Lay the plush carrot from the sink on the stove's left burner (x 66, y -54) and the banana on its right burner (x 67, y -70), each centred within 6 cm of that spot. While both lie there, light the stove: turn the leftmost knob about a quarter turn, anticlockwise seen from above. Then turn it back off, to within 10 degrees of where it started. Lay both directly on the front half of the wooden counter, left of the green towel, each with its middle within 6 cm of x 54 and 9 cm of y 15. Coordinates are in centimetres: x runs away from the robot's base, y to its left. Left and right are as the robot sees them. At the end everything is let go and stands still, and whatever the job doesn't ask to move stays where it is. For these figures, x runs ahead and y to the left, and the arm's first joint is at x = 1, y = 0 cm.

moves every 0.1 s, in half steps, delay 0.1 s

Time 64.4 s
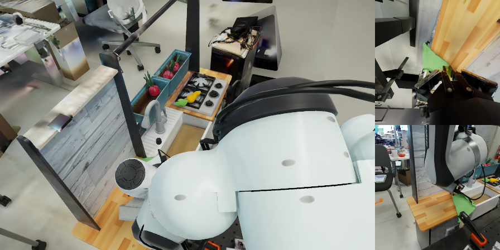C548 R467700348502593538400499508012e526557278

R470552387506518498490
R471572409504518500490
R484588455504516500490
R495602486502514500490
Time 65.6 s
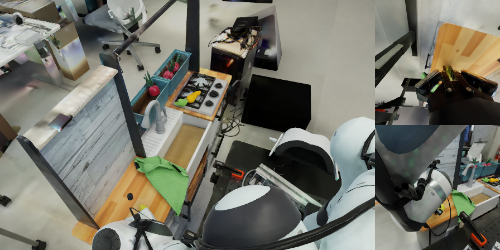C548 R461724329508591540401501517011e524580265

R508500510
R511498511
R511498511
R511498511
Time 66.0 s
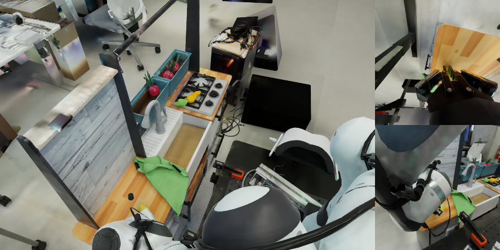C548 R460725329508592539402500518011e524580265

R510498509
R506496506
R504496502
R500496498
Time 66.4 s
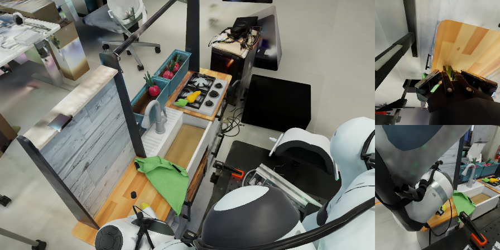C548 R462725331508591540402500519011e524580265

R500496494
R500496494
R500496494
R502496494
R502496494
R502496496
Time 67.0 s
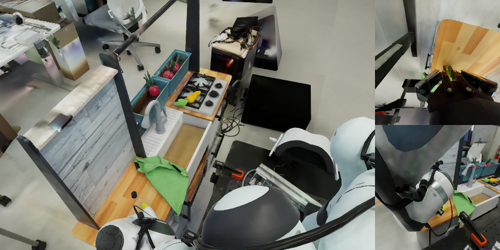C548 R461724331507591540402500518011e524580265

hold
hold
hold
hold
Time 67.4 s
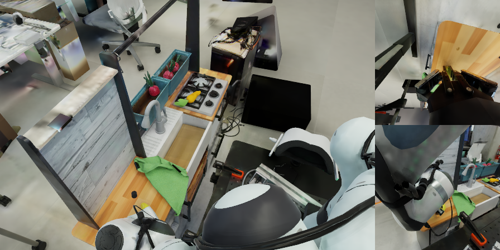C548 R462724330507592539402500518011e524579265

hold
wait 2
R498502500500500500527
R498502500500500500527
R498502500500500500526
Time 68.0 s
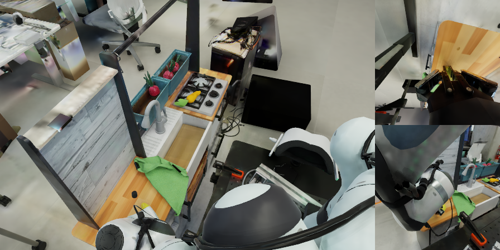C548 R462724330507592539402500519020e524579265

R498502500500500500517
R498502500500500500508
hold
hold
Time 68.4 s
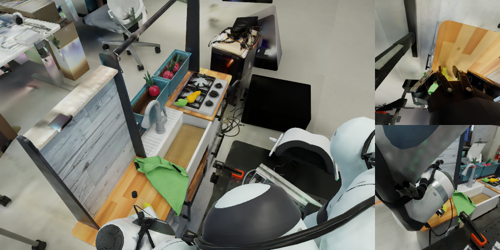C548 R462724330507592539402500519037e524579265

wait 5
R498480498
R498460496
R498426494498498498500
R502396496500494496500
R521368521497480490517
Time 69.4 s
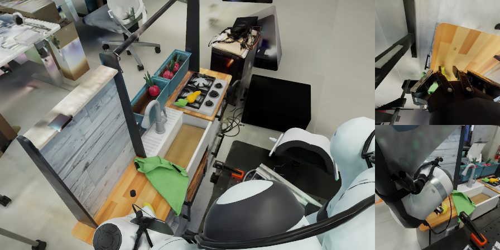C548 R459719330505592538402499517037e525574266

R538352544495468486517
R563366589493454480514
R579382626489444479505
R586412656485434479500
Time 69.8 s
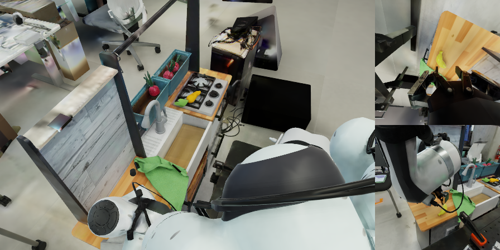C548 R461701339504593538400505497054e527560273

R589436672483428479500
R585456672479422479500
R578468664479418479500
R572474659479412481500
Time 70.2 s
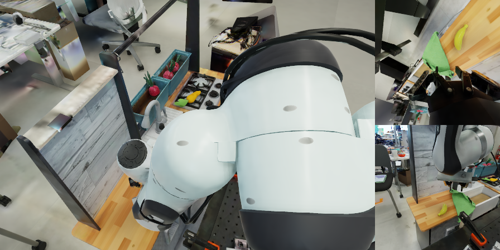C548 R473694369503595531409515461054e526548298

R566478657481410483500
R564482657485408485500
R562484659489406485500
R556488661495406484500
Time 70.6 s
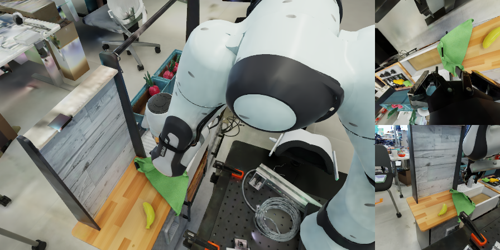C548 R484691395498597523438517424054e533542327

R552494664499404484500
R548502664501406484500
R546508664503406484500
R547514668507408484500
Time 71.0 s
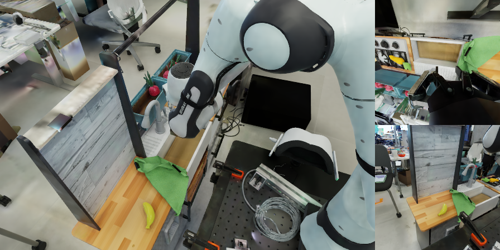C548 R493687422493597523481521404054e545542349

R545522672509410484500
R543534672509412486500
R537542672507416486500
R531554671507422488500
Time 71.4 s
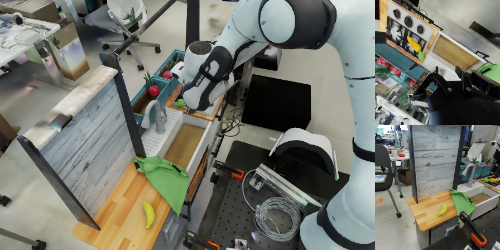C548 R501684450488596526525528407054e558547365

R527562669507426488500
R516572651505436490500
R509582636503444490500
R500586610502454492500
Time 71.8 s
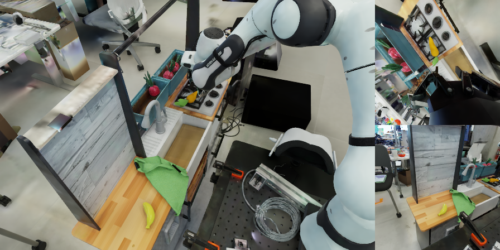C548 R509687474484595526556531423054e569560377

R493586590500462492500
R487580567500474494500
R485574551498484496500
R483564527498492496500
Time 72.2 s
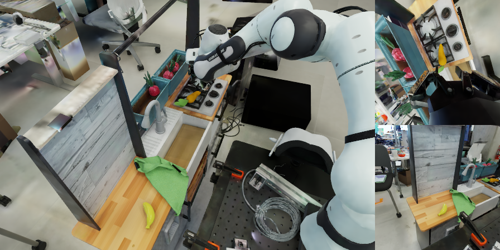C548 R510692488481595525567531433054e572573383

R482556507496496496500
R484548493496496496500
R485544487496498494500
R487542483496498494500
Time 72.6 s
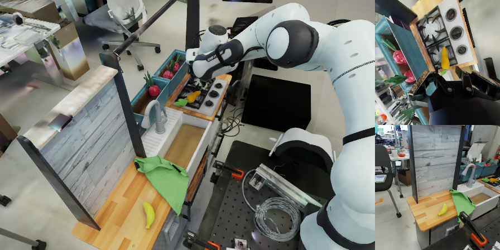C548 R509694491480595526568532434054e572579384

R489540481496498494500
R489536483496498496500
R491526488
R496514496
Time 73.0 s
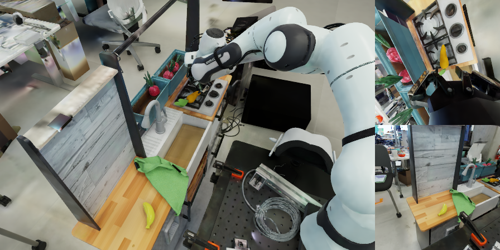C548 R508698489481595523569530434054e571581385

hold
R504494504
R504492502
R504494500
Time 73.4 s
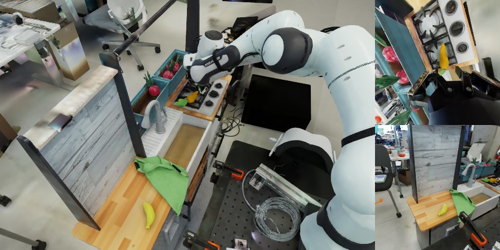C548 R508699489482596523569529434054e571583385

R504498496
R504498496
R504498496
R504498496
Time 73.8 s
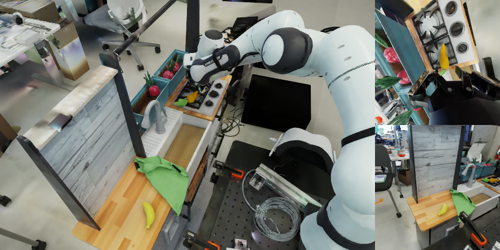C548 R508699489482596523569529434054e570583385

R504498496
R504498496
R500514500
R498532504
R492552508498500498500
R489570517
R483576525
R480578531502500498500
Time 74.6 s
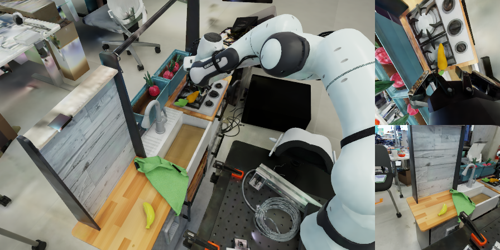C548 R508705488483596521569526432054e569588385

R480570531
R480562533
R481548529506496502500
R485538527506496502500
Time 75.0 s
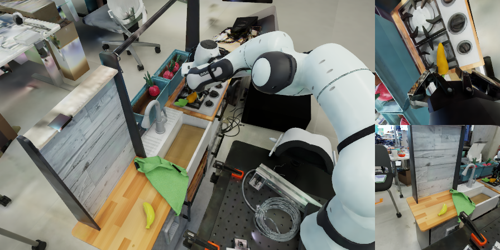C548 R506714490485597520568525431054e567599384

R489526523506496502500
R491516518504496502500
R491512514504496502500
R493508512502496502500
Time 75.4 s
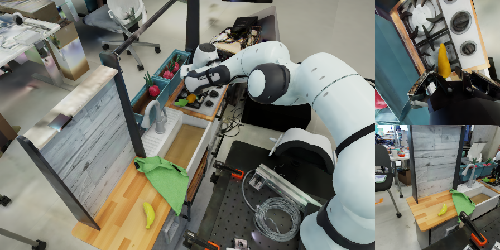C548 R506716492485597521568525432054e565606382

R493508510502496504500
R492508508502494504500
R492508508
R494504508
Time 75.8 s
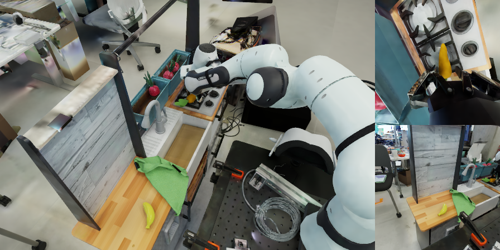C548 R505717492484596521570526433054e565608382

R496498508
R498494506
R500494504
R502496500
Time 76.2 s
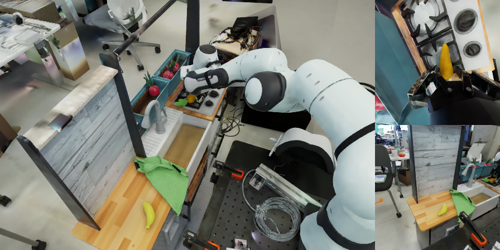C548 R505717493483596522570528434054e564610381

hold
R502500496
R502500496
R502500496
R502500496
R502500496
R502500496
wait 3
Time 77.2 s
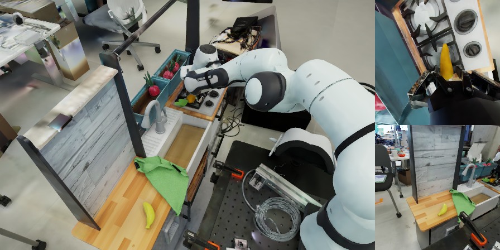C548 R505718493483596522570527434054e564610381

R500496500
R500494500
R500496500
hold
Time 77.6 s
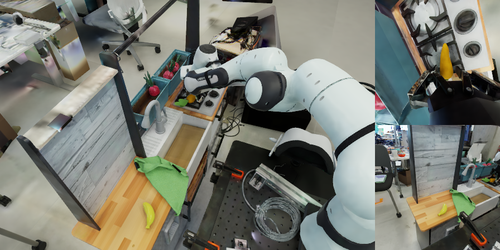C548 R505717493483596522570527434054e564610381

hold
R500502502500502500460
R500502502500502500460
R500502502502502500460
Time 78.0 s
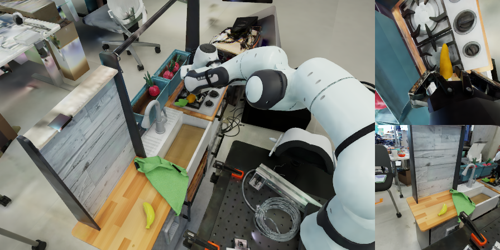C548 R505717493483596521570527434042e565609381

R498502502502502500460
R500502502502502500467
R498502500500500500468
R498500500500500500468
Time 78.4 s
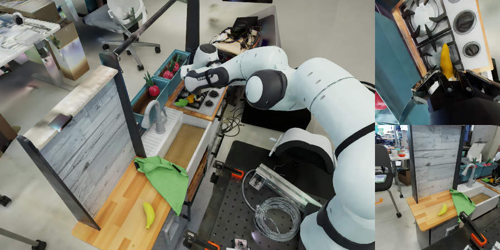C548 R505717493483596522569527433032e565608381

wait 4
R500486498
R502472498
R501448486
R503428472500502498490
R503416438496508498490
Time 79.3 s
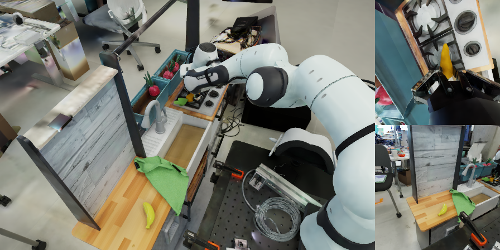C548 R503713493482596523569529433032e565602382

R503410406492512496490
R499418362488518497490
R497426326486520497490
R493446292484524495490
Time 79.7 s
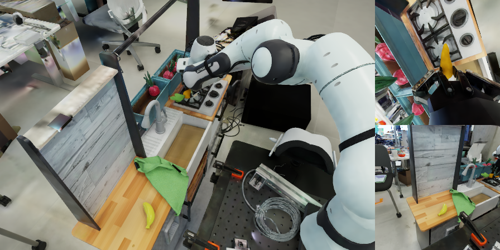C548 R499701484482596524562529427032e564582382

R494468264482528493490
R493486250480530493490
R488486258484534495490
R481478275486536497490
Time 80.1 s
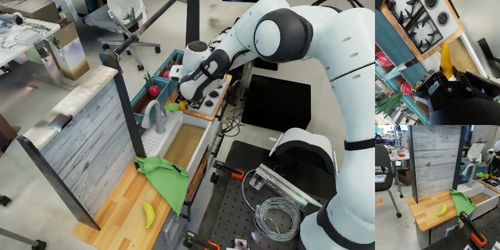C548 R495699453488598517550521416032e558563374

R473474285488536497490
R463472294488538497490
R458474298488538497490
R450478300490538497490
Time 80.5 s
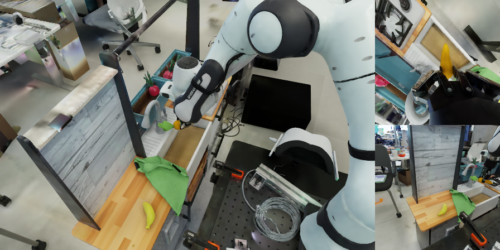C548 R491699427492599513534515407032e551552364

R446482304490538497490
R440488309492538496490
R436490313492538496490
R431494315492538496490
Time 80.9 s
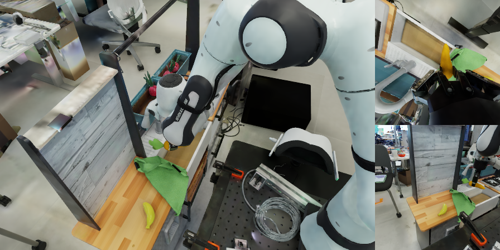C548 R481698395497600508511508401032e541545348

R429496317492538494490
R427498319492536494490
R427498319492536492490
R425502322492536490490
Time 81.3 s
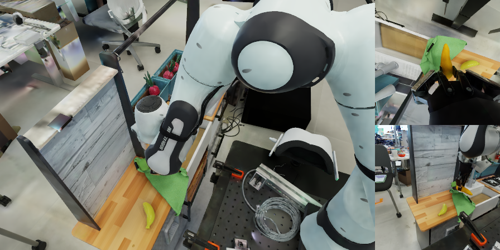C548 R470699368499600504490504401031e533544335

R425506324492534490490
R419518328492532490490
R415532332494530490490
R420560348494528490490
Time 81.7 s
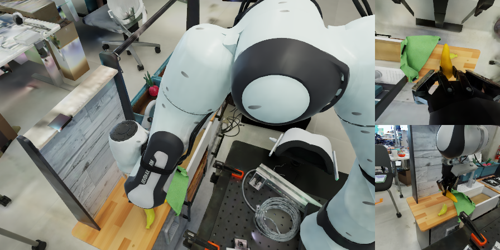C548 R460699342503600500471501404031e528546322

R425586364495526490490
R443608403496520492490
R457622436496516492490
R470614467496510494490
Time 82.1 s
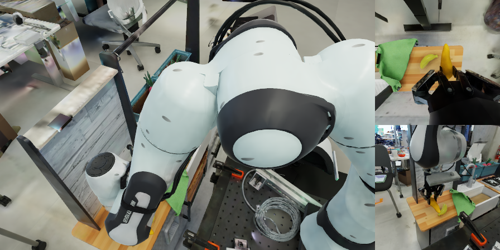C548 R453709324506600498459500409031e521554315

R475600485498506496490
R475578489
R475560487
R475538485
